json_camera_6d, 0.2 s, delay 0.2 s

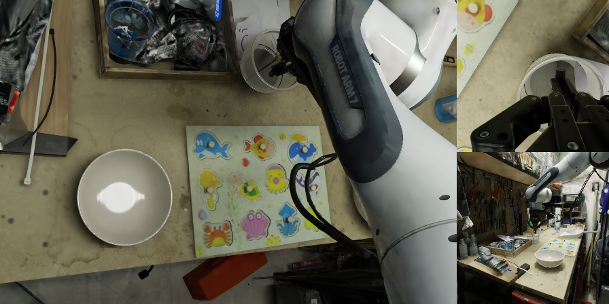R 92 -148 797, -48 11 87, -57 -79 -22, 10. Camera 715, 48 -14 -87
{"arm": {"position": [0.092, -0.148, 0.797], "rotation": [-0.667, 0.600, -0.442, -0.570, -0.793, -0.216], "gripper": 0.010}}

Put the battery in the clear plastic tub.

{"arm": {"position": [0.075, -0.161, 0.839], "rotation": [-0.696, 0.578, -0.425, -0.553, -0.810, -0.196], "gripper": 0.000}}
